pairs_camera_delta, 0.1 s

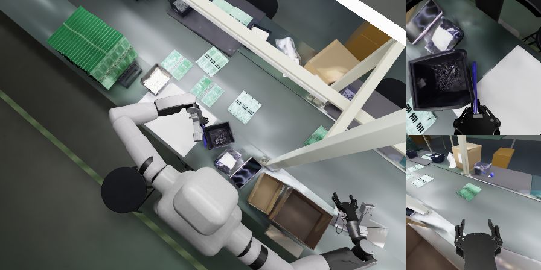R 682 300 1200, 9 -67 74, 99 15 1, 70. L 1 -58 1402, 22 33 92, -97 14 18, 10. Camera 1377, 1 -20 -98

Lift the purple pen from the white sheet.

R: position x=-11 y=-4 z=-2 rotation rx=+0.9 ry=+1.4 rz=-2.6 | L: position x=-7 y=+1 z=-7 rotation rx=+0.1 ry=+0.0 rz=+0.0 grip=-10
